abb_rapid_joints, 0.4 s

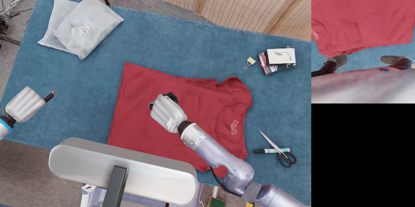R joints 46 -62 55 -118 -151 -12 18, 402 -40 278, 33 -8 -94, 24 97 0, 63, tips -10 89 134, -19 145 143, -22 84 85, -39 81 76, -54 84 60. L joints -25 -49 16 -87 98 81 14, 331 418 184, 19 -3 -98, 80 -57 17, 99, tips 9 76 142, 17 166 139, 25 83 89, 39 87 72, 55 87 60. Camera 229 -31 1093, 21 5 -98, 23 -97 0
T_ROB_R: MoveAbsJ [46.3,-61.6,55.4,-118.4,-151.4,-11.8,17.9], vmax, fine, tool0;
T_ROB_R: g_MoveTo 63.4;
T_ROB_R: Set_thumb [-10.3,89.5,133.7];
T_ROB_R: Set_index [-19.1,145.3,142.6];
T_ROB_R: Set_middle [-22.0,83.9,84.9];
T_ROB_R: Set_ring [-39.2,81.3,76.2];
T_ROB_R: Set_little [-54.4,83.9,60.2];
T_ROB_L: MoveAbsJ [-24.6,-49.0,15.8,-87.0,98.2,81.2,14.1], vmax, fine, tool0;
T_ROB_L: g_MoveTo 98.6;
T_ROB_L: Set_thumb [9.4,75.8,142.4];
T_ROB_L: Set_index [17.1,165.7,139.4];
T_ROB_L: Set_middle [25.5,83.5,88.6];
T_ROB_L: Set_ring [38.8,86.6,72.0];
T_ROB_L: Set_little [55.2,87.4,60.3];

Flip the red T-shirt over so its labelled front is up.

T_ROB_R: MoveAbsJ [45.2,-60.2,55.6,-118.5,-151.3,-10.5,17.8], vmax, fine, tool0;
T_ROB_R: g_MoveTo 70.4;
T_ROB_R: Set_thumb [-10.3,89.7,133.4];
T_ROB_R: Set_index [-19.1,144.6,142.6];
T_ROB_L: g_MoveTo 104.3;
T_ROB_L: Set_thumb [9.4,76.5,142.0];
T_ROB_L: Set_index [17.2,165.3,139.5];
